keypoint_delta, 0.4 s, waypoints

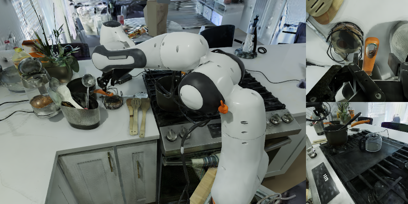R -230 570 831, -20 97 16, -55 2 -83, 52. Camera 758, 0 63 78, 100 0 0

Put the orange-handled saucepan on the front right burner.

R488546506500501500495498493
